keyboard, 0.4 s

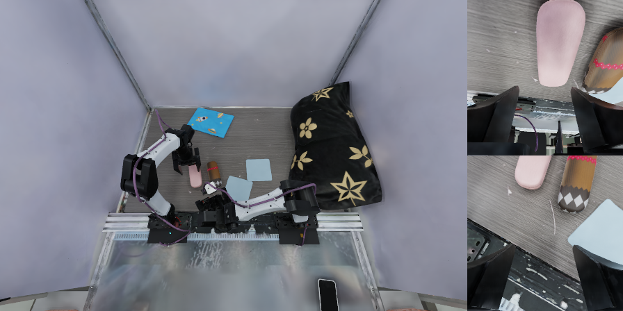R -107 868 253, -40 57 72, 88 0 48, 89. L -237 868 417, -1 100 -3, 97 2 23, 81. Camera 954, -1 87 50, 100 1 0

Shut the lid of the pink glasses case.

R> d1 r1 x1 L> r3 s1
